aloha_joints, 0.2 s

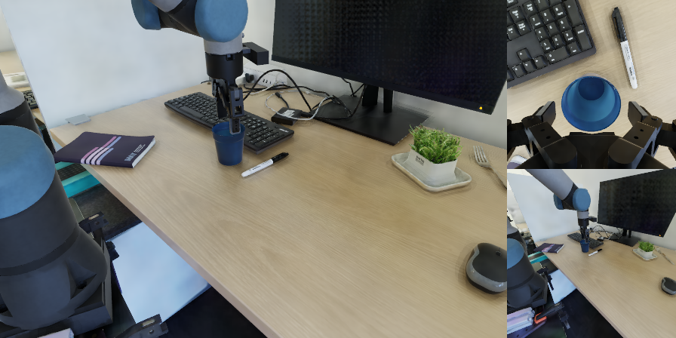R joints -166 -90 129 -129 -90 15, 357 231 99, 0 0 -100, 0 -100 0, 85. Camera 163 -413 407, 31 78 -54, 93 -38 -2
[-2.889, -1.578, 2.249, -2.243, -1.568, 0.253, 1.00]

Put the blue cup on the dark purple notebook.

[-2.886, -1.552, 2.266, -2.286, -1.568, 0.258, 1.00]
